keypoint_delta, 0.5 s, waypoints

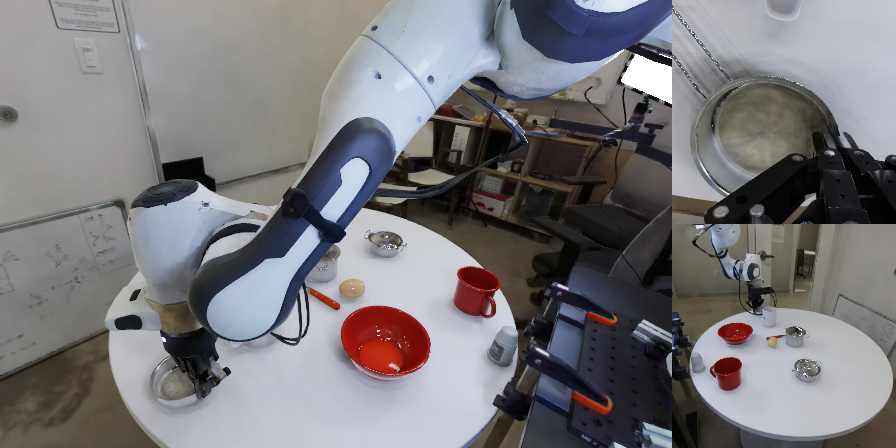R -187 487 336, -2 100 1, 84 2 -54, 3. Camera 510, 3 47 88, 100 -6 0

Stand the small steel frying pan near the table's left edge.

R497503504503500500495500504
